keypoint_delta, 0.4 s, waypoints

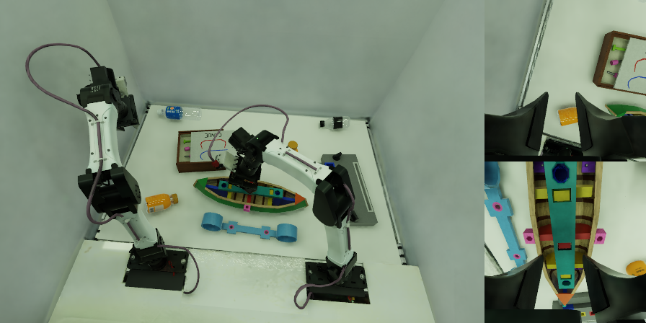R 45 818 459, -25 97 3, 18 1 98, 57. L -378 668 599, -15 83 54, 96 0 27, 39. Camera 944, 2 83 56, 100 -2 0

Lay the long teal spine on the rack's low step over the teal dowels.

R502533500502502497498500507 L500500500504500501496500499
